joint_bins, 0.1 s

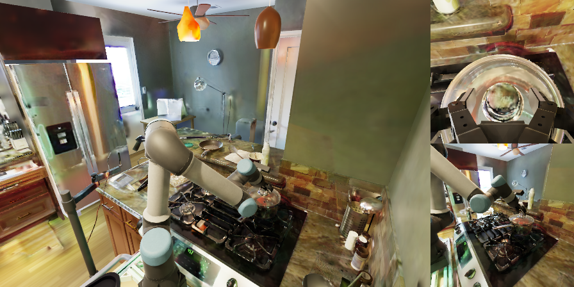R joints -218 -81 124 -171 -71 -23, 586 -181 416, 66 -9 -74, -14 -99 -1, 66. Camera -321 -493 1070, 75 53 -39, 57 -82 0

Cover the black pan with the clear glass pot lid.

128 127 128 128 128 128 198
